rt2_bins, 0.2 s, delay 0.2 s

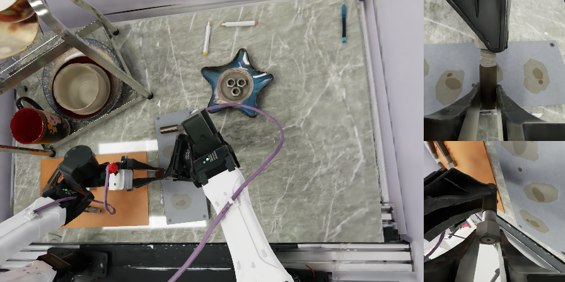R 280 -5 104, -6 72 -70, -17 -69 -70, 25. L 275 42 70, 6 -96 -28, -100 -8 6, 20. Camera 304 -194 707, 10 15 -98, 3 -99 -14

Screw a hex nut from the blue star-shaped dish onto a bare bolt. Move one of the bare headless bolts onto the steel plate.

0 128 128 128 128 128 128 255 128 128 128 128 128 128 255
